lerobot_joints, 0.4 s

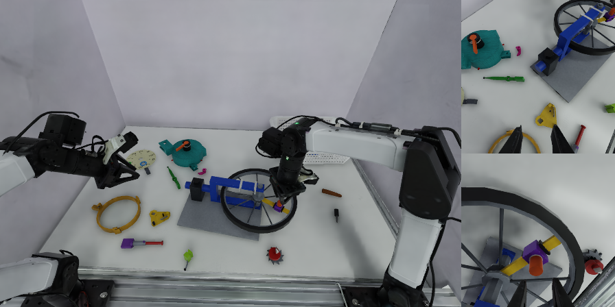R joints 45 108 89 -71 0 114, 249 -151 119, -1 0 -100, -94 -35 1, 25. L joints -5 58 50 -45 34 37, 250 282 212, 44 -60 -67, -81 -59 -1, 22. Camera -174 11 666, 75 0 -66, 2 -100 2
{"right_j1.pos": 44.6, "right_j2.pos": 107.9, "right_j3.pos": 88.9, "right_j4.pos": -71.1, "right_j5.pos": -0.4, "right_j6.pos": 114.2, "right_grip.pos": 26, "left_j1.pos": -5.5, "left_j2.pos": 58.0, "left_j3.pos": 50.1, "left_j4.pos": -45.0, "left_j5.pos": 33.9, "left_j6.pos": 37.0, "left_grip.pos": 23}

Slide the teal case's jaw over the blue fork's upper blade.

{"right_j1.pos": 44.6, "right_j2.pos": 107.5, "right_j3.pos": 89.0, "right_j4.pos": -71.2, "right_j5.pos": -0.4, "right_j6.pos": 114.1, "right_grip.pos": 25, "left_j1.pos": -5.5, "left_j2.pos": 58.8, "left_j3.pos": 50.7, "left_j4.pos": -44.9, "left_j5.pos": 33.9, "left_j6.pos": 36.9, "left_grip.pos": 24}
